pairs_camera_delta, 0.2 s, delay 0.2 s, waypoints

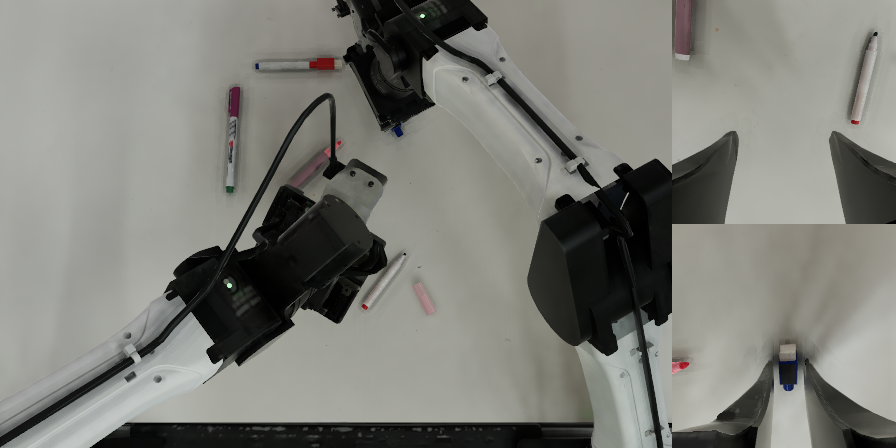R 71 -142 777, -12 -3 99, 89 -45 9, 20. L -22 44 688, 28 -25 93, 85 51 -13, 67. Camera 752, 0 -19 -98

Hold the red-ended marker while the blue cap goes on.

R: position x=+0 y=-1 z=-2 grip=-20 | L: position x=+47 y=+2 z=+4 rotation rx=-0.1 ry=-0.3 rz=-0.1 grip=+1
